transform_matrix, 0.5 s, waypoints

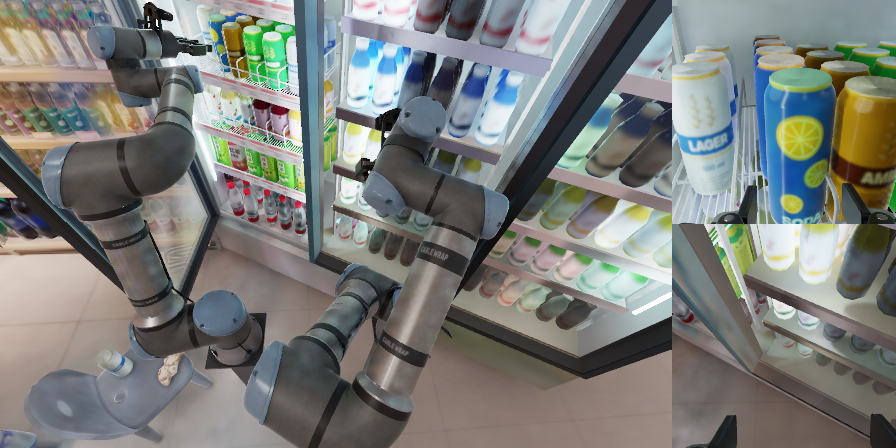R 263 -170 1104, 48 3 -88, 1 -100 -3, 88. L 772 357 1213, 76 -56 -33, -59 -80 0, 61. Camera -332 0 1666, 62 -6 -78, -5 -100 3
right matrix: 0.878 0.006 0.479 0.263 -0.009 -1.000 0.027 -0.170 0.479 -0.028 -0.877 1.104; gripper: 0.088
left matrix: 0.266 -0.594 0.759 0.772 -0.190 -0.805 -0.562 0.357 0.945 0.005 -0.327 1.213; gripper: 0.061

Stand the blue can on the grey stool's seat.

left matrix: 0.256 -0.632 0.731 0.817 -0.204 -0.775 -0.598 0.321 0.945 0.004 -0.327 1.212
